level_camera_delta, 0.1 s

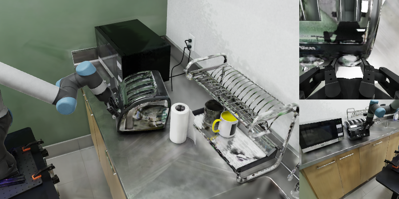R -165 875 1072, 41 91 7, 18 0 -98, 47. Camera 1009, 0 60 80, 100 0 0

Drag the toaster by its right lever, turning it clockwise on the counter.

R498500497500500500460
